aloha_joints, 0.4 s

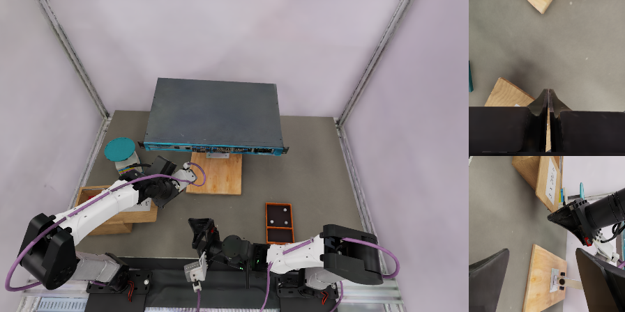R joints 80 80 24 41 9 -68, 124 66 151, 31 92 -25, 41 11 91, 88. L joints -31 79 54 -42 -3 23, 258 183 104, 36 -16 -92, -76 -63 -19, 2. Camera -140 -46 964, 57 -1 -82, 2 -100 3
[-0.537, 1.380, 0.944, -0.725, -0.054, 0.395, 0.02, 1.401, 1.389, 0.417, 0.719, 0.156, -1.194, 1.00]

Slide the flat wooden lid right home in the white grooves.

[-0.538, 1.389, 0.894, -0.656, -0.062, 0.416, 0.01, 1.076, 1.253, 0.714, -0.136, 0.127, -0.877, 1.00]
